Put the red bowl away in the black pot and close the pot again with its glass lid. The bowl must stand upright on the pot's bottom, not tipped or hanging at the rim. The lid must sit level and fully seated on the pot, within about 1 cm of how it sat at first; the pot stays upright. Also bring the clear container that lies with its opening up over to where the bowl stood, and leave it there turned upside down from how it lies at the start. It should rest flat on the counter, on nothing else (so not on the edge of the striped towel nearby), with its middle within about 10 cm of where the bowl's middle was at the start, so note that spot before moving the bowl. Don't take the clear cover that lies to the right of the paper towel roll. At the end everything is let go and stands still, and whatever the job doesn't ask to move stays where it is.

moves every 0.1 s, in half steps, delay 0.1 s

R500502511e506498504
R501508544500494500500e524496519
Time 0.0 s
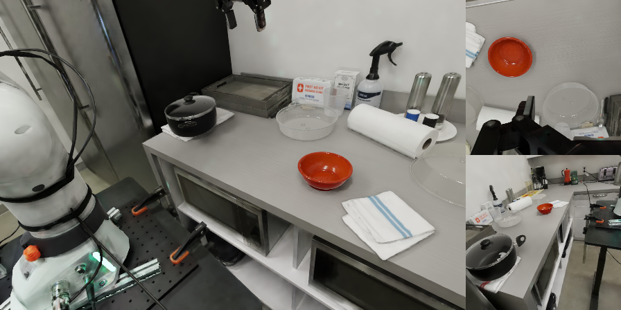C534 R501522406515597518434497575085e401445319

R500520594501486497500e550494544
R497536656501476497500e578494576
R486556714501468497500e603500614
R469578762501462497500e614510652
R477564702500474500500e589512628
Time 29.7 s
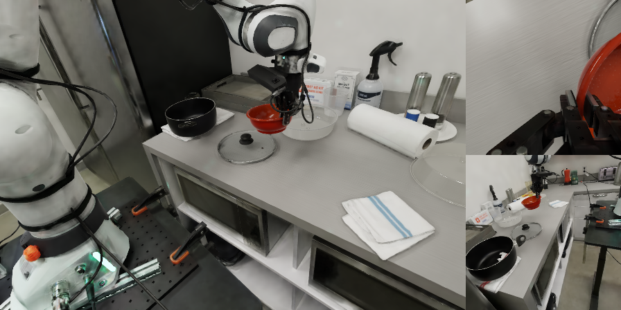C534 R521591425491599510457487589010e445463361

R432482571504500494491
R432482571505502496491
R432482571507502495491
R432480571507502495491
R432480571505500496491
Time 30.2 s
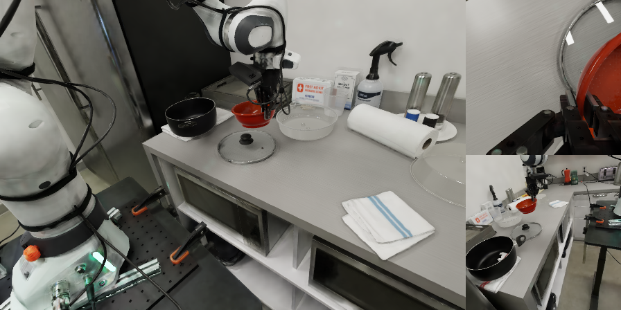C534 R508591437492599509457488589010e440462364

R432480571505500496491
R433482573505502496491
R434482575507502495491
R434482575507502495491
R434482577505500496491
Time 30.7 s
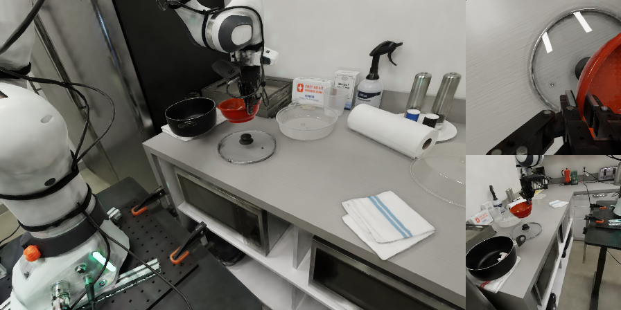C534 R495590449493599509457489590010e436461367

R434482577505500496491
R437482580505500496491
R439484584506502498491
R440486588506502498491
R441488589
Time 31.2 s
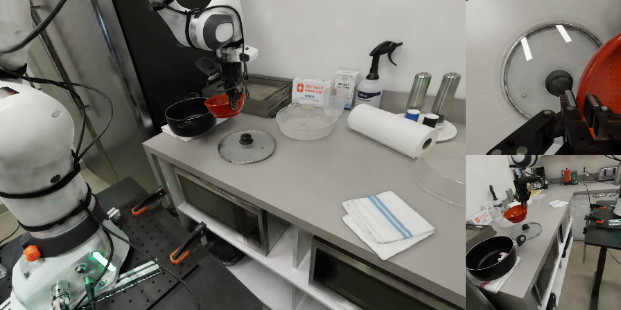C534 R481589461494600508457490590010e431462371

R441492589
R441494589
R438494588
R438494588
R436494589502500499491
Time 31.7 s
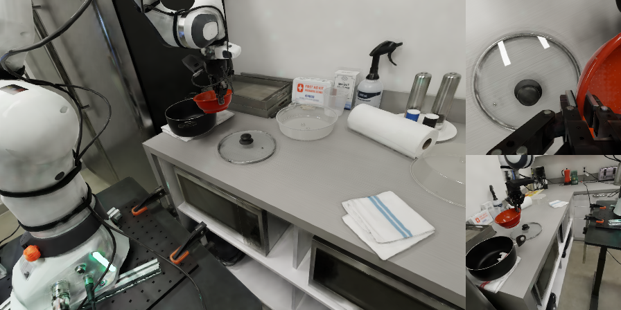C534 R469588473496600509458490590010e427464375

R436494589
R435494590
R435494590501502502491
R435494590
R435494591
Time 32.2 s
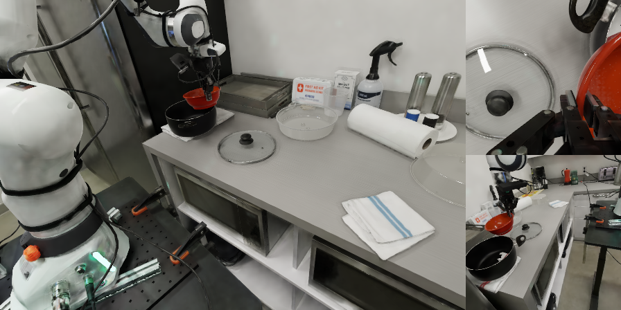C534 R457588486497600508458492590010e423467381

R435494591
R433494592
R454496572
R457496569
R461496563501500502491
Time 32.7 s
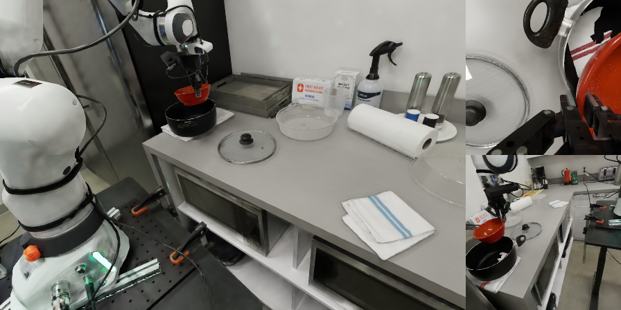C534 R446587497497600508458492591010e420472387

R460494561
R468494552
R471494549
R473494544
R474494541
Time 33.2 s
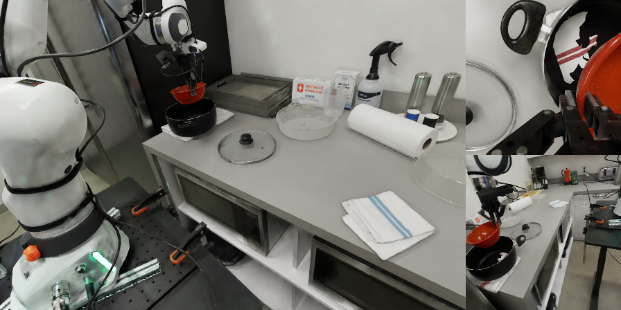C534 R441587503498600507458493591010e418476391

R476494539
R477494536
R477494536
R479494535
R479494535
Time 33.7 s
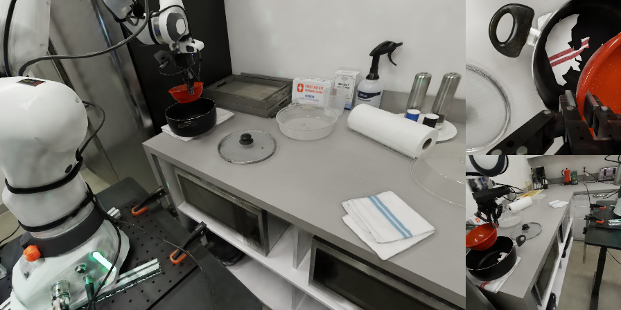C534 R438587506498600507458493591010e417478392

R481496530
R486496526
R489496521
R490494519
R490494519
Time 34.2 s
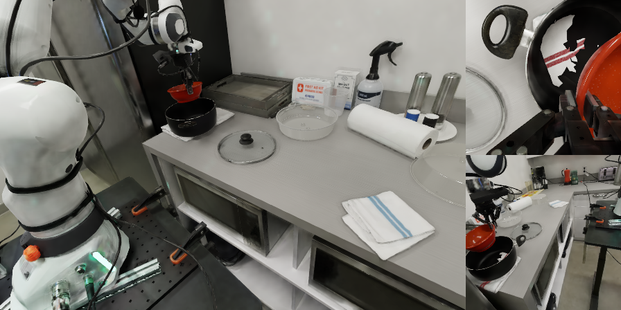C534 R437587508498600507458493591010e417479393

R490492519
R491494516
R493498511
R496500506
hold
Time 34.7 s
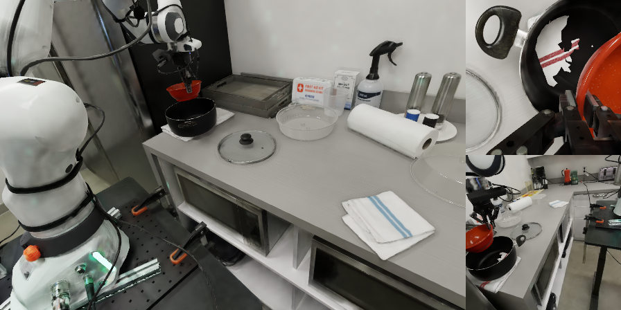C534 R435586510497600508458492590010e417480394

hold
hold
hold
hold
hold
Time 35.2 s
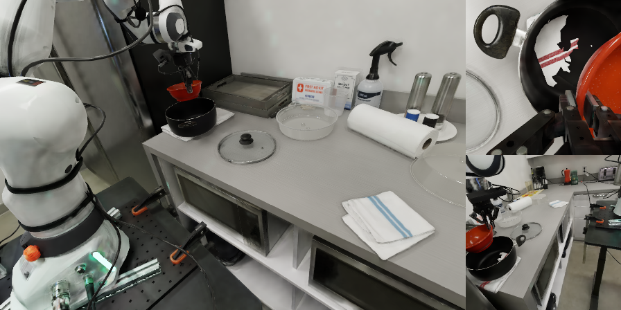C534 R436587510497600508459491591010e418481394

hold
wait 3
R499524496
R496548495
R496572495
R497586497
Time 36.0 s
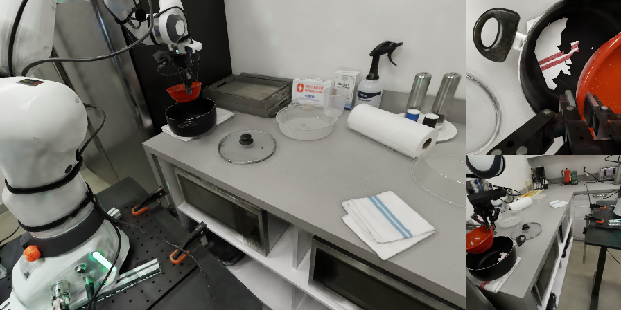C534 R435590509496600507459492591010e418482395

R498592501
R499590503
R499588503
R499584504
R500578506
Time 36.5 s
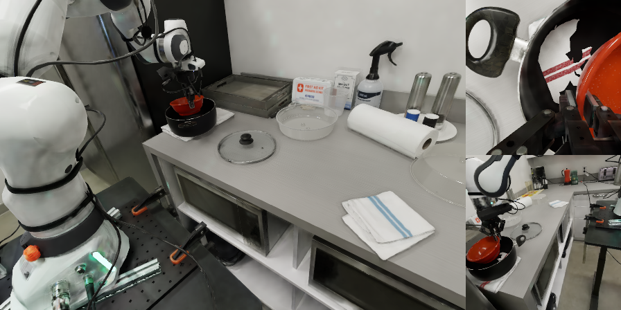C534 R435607508496600506460493591010e418489399

R501568508
R502558510
R502538512
R501530515
R501526515
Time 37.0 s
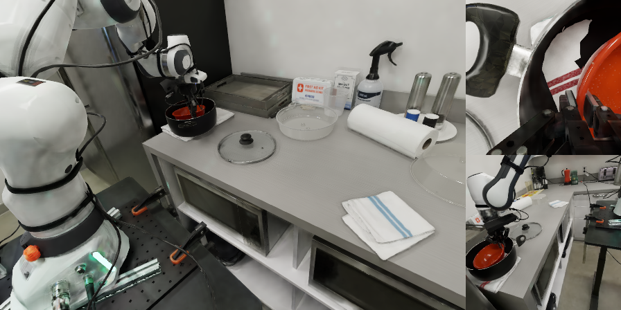C534 R435617507496600506460493591010e418494402

R501524515
R503526514
R503526514
R502526512
R502526512
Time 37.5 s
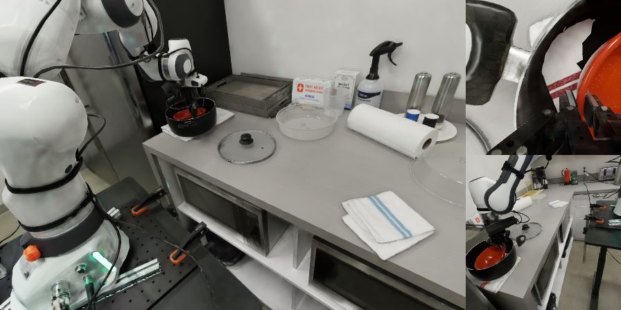C534 R435621508496600506460493591010e419497402

R502522512
R503514514
R502512510
R502512510
R501512508
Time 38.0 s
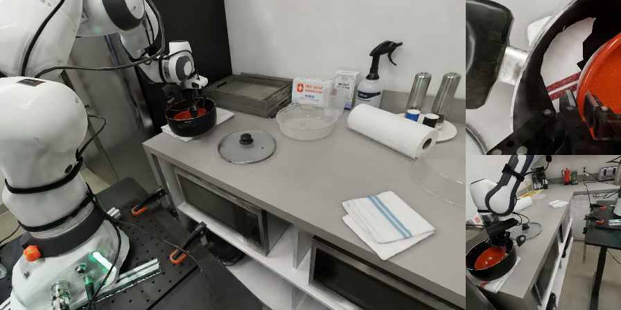C534 R435622508496600506460493591010e419498403

R501512508
R502512506
R501512504
R500510500
R499510498
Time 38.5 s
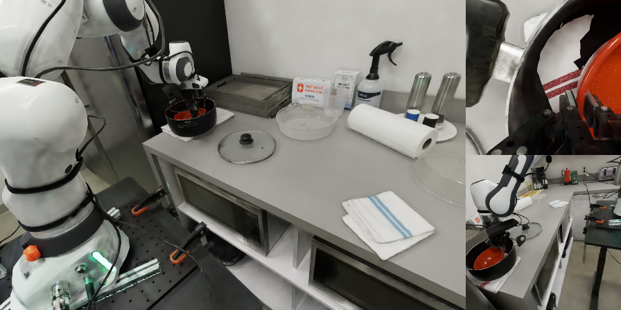C534 R435622510496600508458491590010e419498403

R499508498
R499508498
R499508498
R499508496
R499508496
R499508496
R499508496
R499508496
R499508496
R499508496498500501520
R499508496498500501520
R501508496497500499520
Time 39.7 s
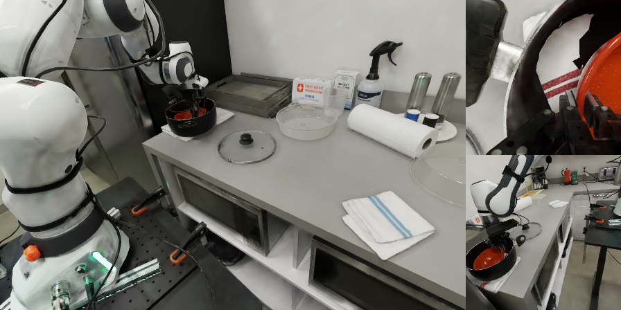C534 R435624509496600508458491590018e419499403

R500498500500500500512
R502484506
R502478506
R501480502
R501486496
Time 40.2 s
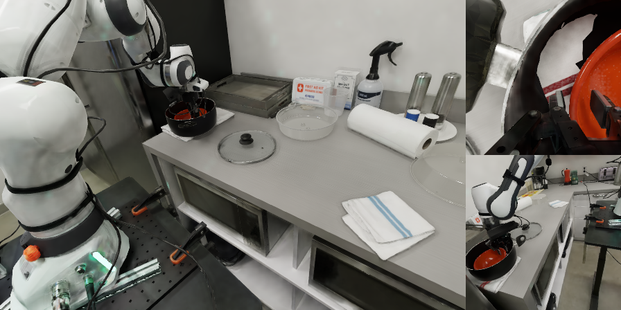C534 R435625510496600508458491590030e419500404

R500490494
R499494492
R498496490
R498498488
R498472488
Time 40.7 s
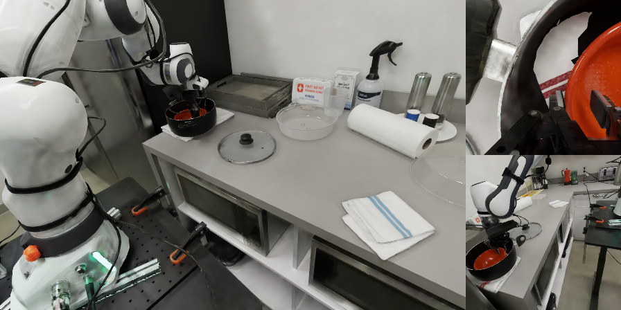C534 R435624510496600509458490590030e419499403

R498444490
R499418492
R499404492
R502402487
R503406484
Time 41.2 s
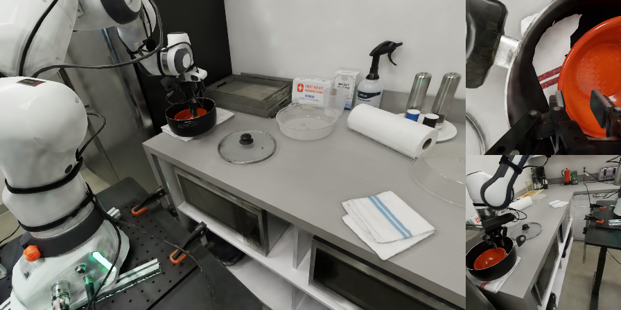C534 R435611511496600509458490590030e418492400

R520422472500494494510
R536436459501488491510
R556466444502480487514
R568488435505474483506
R576506434506472481512
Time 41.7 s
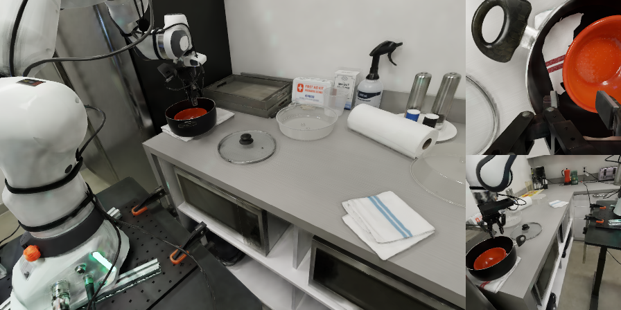C534 R440599505498600509451491587047e419482395

R576516434508472480507
R575516437508470480512
R573514437510470480506
R572510440510468481511
R572508440510468481506
